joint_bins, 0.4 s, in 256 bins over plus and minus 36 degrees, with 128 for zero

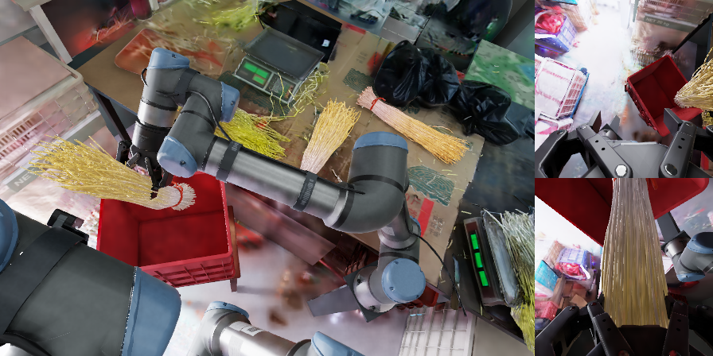R joints -41 -123 -48 -92 132 102, 454 274 402, -44 51 -73, -77 -63 3, 72. L joints -46 -59 -77 -113 91 -4, 271 397 586, 25 25 -94, 73 -69 1, 88. Camera 80 176 1060, 39 -27 -88, -41 -91 9

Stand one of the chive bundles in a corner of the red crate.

130 117 126 145 131 132 98 128 128 128 128 128 128 255
